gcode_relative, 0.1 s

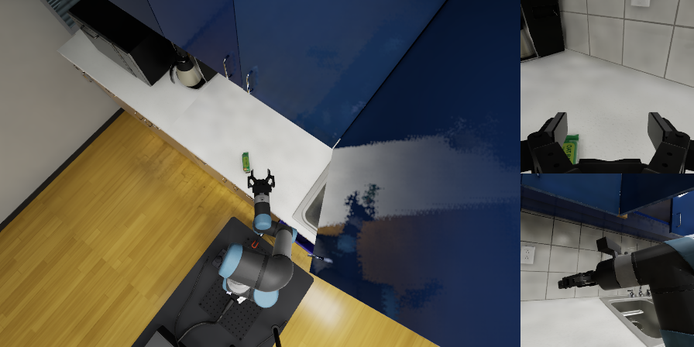R 450 373 221, 74 60 -30, 63 -78 -1, 70. Camera 160 161 1445, 22 16 -96, 60 -80 0

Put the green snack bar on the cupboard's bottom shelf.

G91 G1 X0.1 Y-0.5 Z0.3 A0.1 B-0.1 C-0.1 S69.8
